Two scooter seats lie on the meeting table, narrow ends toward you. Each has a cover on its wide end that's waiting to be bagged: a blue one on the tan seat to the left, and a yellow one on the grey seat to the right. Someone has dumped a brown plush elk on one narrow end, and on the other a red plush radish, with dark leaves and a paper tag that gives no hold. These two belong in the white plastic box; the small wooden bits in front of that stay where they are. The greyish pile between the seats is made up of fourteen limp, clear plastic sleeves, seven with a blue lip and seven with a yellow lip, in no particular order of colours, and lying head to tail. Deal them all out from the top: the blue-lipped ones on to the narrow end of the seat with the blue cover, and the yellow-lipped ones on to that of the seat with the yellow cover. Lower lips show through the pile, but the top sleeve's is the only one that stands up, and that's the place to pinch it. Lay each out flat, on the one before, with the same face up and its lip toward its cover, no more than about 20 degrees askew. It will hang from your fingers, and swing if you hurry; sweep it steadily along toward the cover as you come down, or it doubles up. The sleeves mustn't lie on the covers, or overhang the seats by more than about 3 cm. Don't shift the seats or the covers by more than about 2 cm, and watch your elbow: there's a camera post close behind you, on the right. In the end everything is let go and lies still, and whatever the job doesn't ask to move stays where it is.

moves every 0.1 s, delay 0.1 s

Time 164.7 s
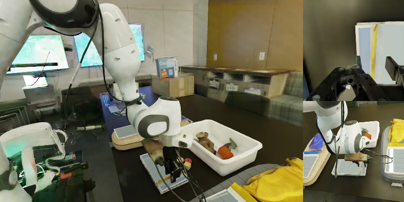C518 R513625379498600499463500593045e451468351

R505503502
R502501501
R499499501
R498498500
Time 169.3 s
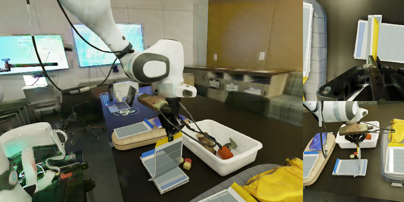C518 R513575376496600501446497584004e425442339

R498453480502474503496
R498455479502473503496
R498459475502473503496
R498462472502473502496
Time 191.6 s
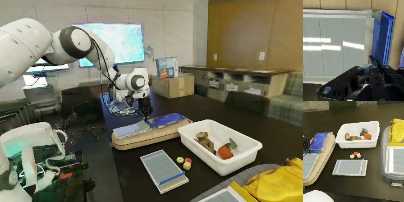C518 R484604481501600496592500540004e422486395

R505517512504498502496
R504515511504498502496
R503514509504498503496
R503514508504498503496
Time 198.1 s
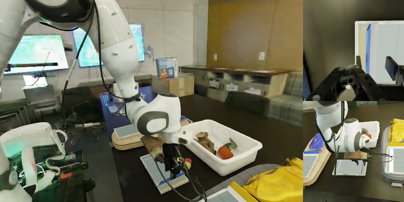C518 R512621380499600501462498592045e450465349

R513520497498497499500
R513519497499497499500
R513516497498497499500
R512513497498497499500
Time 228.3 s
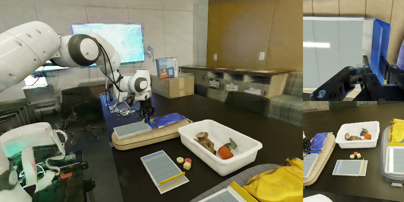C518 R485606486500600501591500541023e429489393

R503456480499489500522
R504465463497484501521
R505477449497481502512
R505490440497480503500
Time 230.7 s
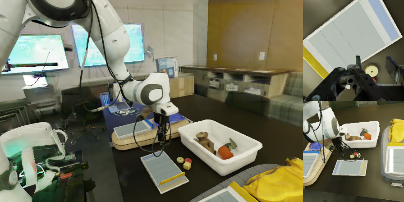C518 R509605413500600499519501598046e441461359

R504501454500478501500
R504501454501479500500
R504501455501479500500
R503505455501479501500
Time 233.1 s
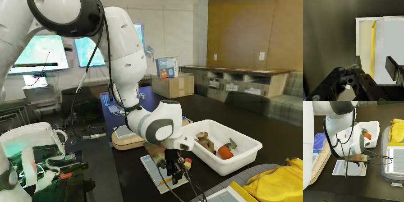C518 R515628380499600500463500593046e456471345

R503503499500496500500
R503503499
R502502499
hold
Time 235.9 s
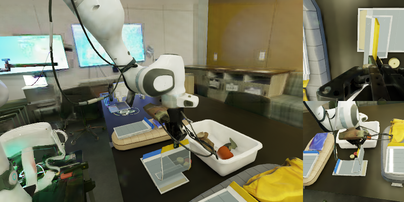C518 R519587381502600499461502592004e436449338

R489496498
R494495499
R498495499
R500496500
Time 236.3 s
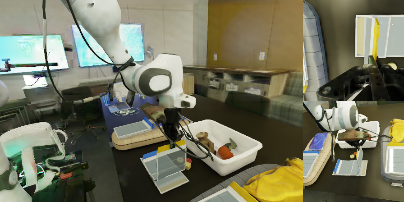C518 R515587380499600500461500592004e434448337

R501498500
hold
hold
hold
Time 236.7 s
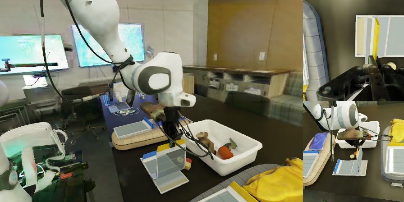C518 R515586380500600500461500592004e433447337

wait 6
R500492497501495501496
R500483494501490501496
R499469489501484502496
R498457485501479503496
R497449482501476503496
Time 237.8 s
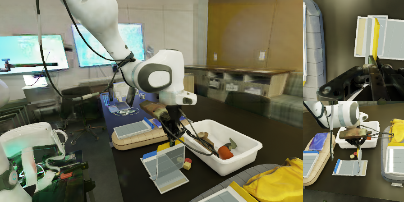C518 R515582378497600501451498587004e431445336

R497445482501475503496
R497445481501474502496
R497446481501474502496
R497449478501473503496
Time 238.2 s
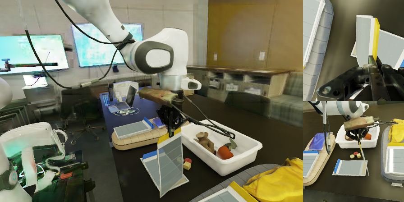C518 R514568372493600501430494571004e423441333

R497451476502473503496
R496457471502474503496
R496461467502475503496
R496468463502475503496
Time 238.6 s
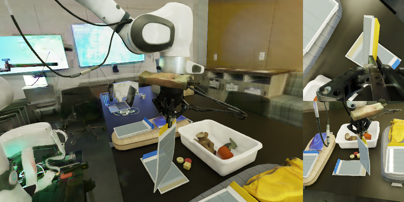C518 R511555364489599500413490549004e415437332

R496473460502476502496
R497480457502476502496
R496484455502476502496
R495488454502477502496
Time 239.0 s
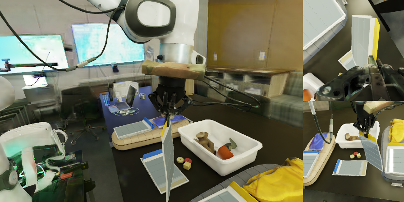C518 R509549352485599499404486524004e411436330

R493490454501477502496
R492492453501476502496
R492492452500476502496
R494495449499476502496
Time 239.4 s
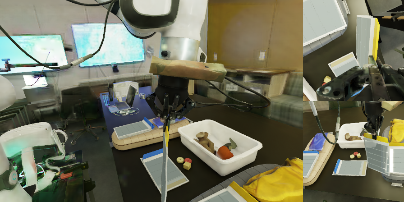C518 R507547340482598499402482500004e409435329

R497497447499475501496
R504503449499476501496
R510509452499478501496
R519518462498485499496
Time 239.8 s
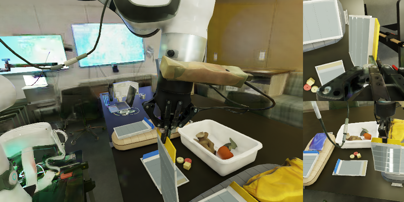C518 R506547326480598497405480476004e408435327

R529527472498491498496
R539533484498495496496
R545535492499497495496
R549535498499498495496
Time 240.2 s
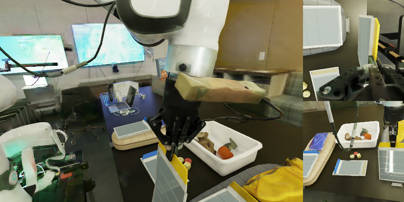C518 R509554320480598496408480467004e414437325

R550535501499499495496
R551534504498499494496
R552534507498499494496
R551534509498500494496
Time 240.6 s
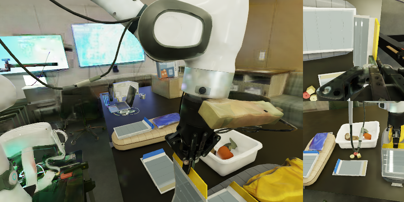C518 R519563321483599497408484465004e424441322

R550535510498501495496
R550535510497502494496
R551536510497502494496
R551536510498502494496
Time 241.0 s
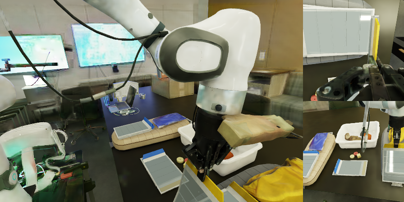C518 R528573324486599498408487464004e434447321

R551536510498502494496
R551537509498502494496
R551538509497502494496
R551538510497502494496
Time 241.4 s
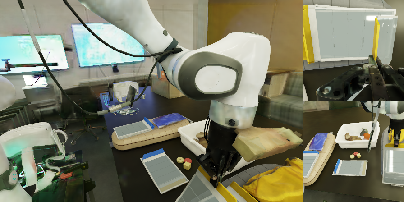C518 R538582328489599500407490464004e443454321

R552539510497502493496
R552539510498502493496
R552539510498501493496
R543530506497501494496
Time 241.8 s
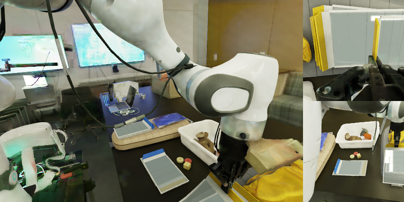C518 R547591331492600501407493464004e452463321

R541528506497502494496
R539526506497502494496
R538525506497502494496
R531521504496501495496
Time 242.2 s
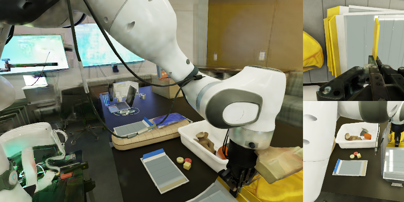C518 R555598334494600503407495464004e457470321

R528521503496501495496
R526519502496502495496
R525518501496502495496
R524517501496502495496
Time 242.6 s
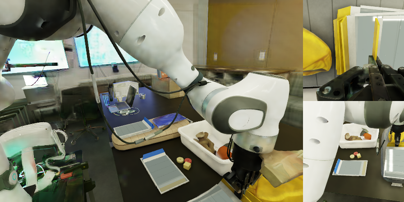C518 R559601335495600503407497464004e460475321

R523517501496501495496
R523516501496501495496
R522516501496501496496
R521516501496502496496
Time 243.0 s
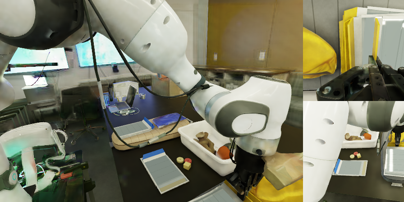C518 R562603336496600503407498464004e462478322

R519514500496502496496
R516512500496502496496
R514510499496501496496
R513509499496501497496
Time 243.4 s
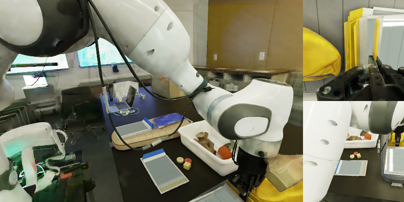C518 R564605337497600503407498464004e463480322

R512509499496501497496
R512509499496501497496
R510509499496501497496
R507507499497501498496
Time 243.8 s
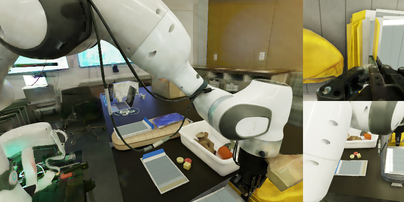C518 R565606336498600501406499465004e463481323

R504504499
R502500499
R501498498
R500498498
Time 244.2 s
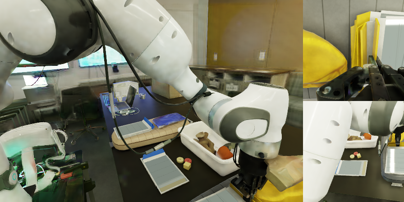C518 R567608337499600499406499465004e464483324

R499499499
R498499500
R498499500
R498499500
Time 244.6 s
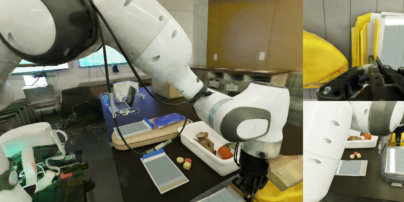C518 R567607336500600499406500465004e464483324

R498499500
R498499500
R498499500
R498499500500500500520
R498498500500500500520
R498487500501500500519
R498476500501500500509
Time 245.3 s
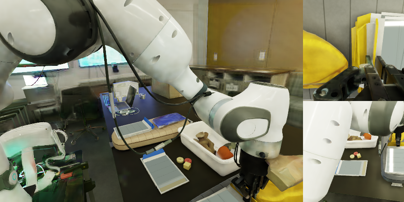C518 R567607336500600499406500465018e464483324

R492464506501505500522
R485456512501510501522
R472465523501514503521
R461476532501515504512
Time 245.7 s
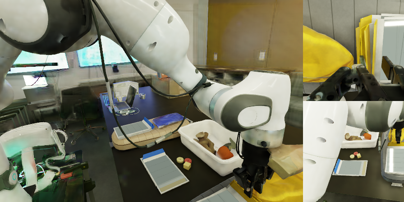C518 R569599337503600499404503471038e462479324

R455490539501515504500
R453500541502516504500
R455504539502516502500
R458505536502517501500
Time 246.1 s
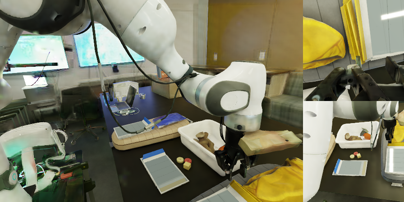C518 R560595348500600498401500485046e458471329

R459504534502517501500
R460502534502517500500
R461501534502517500500
R461501534502517500500
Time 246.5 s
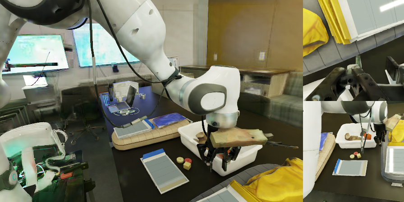C518 R551598360500600498400500501046e455467333

R461501533501517500500
R462502533501517501500
R462502533501517501500
R463502533502518500500
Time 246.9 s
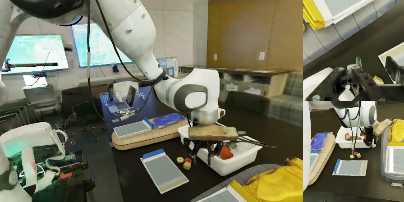C518 R541600371500600498401500517046e452464339

R464502532502518500500
R463502532501517500500
R463502532501517500500
R464502532501517500500
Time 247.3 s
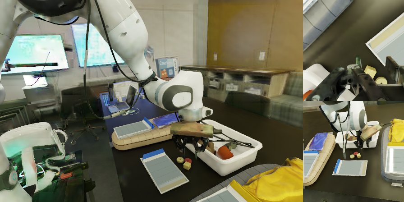C518 R532602382500600498406501533046e449462344

R464502532501517500500
R465502531501517501500
R465502531502518501500
R466502531502518501500
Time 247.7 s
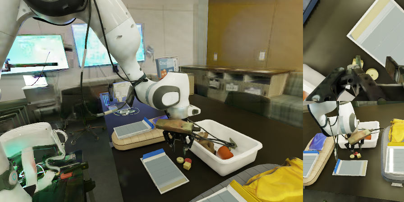C518 R523604393500600498412501548046e446461350

R466502531501517500500
R466502531501517500500
R465502532501517500500
R465503532501517501500
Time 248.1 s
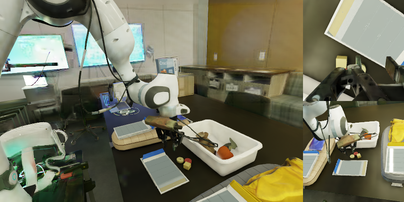C518 R514605404500600499421501561046e443461356

R466503531501518501500
R467504530501518501500
R469509529501518500500
R470514529501517500500
